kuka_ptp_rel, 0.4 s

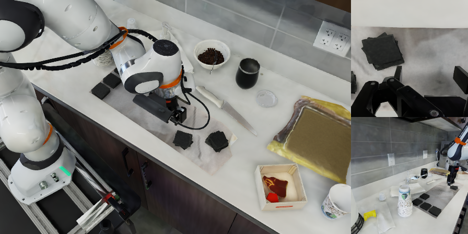R joints -18 1 -5 -152 0 153 -32, 389 -162 71, 0 0 -100, -16 99 0, 75. Camera -50 -661 1043, 39 41 -82, 72 -69 0

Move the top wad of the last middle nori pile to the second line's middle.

PTP_REL {A1 -0.92, A2 3.07, A3 -1.78, A4 1.44, A5 0.98, A6 1.61, A7 -6.98}
GRIP(74.1)
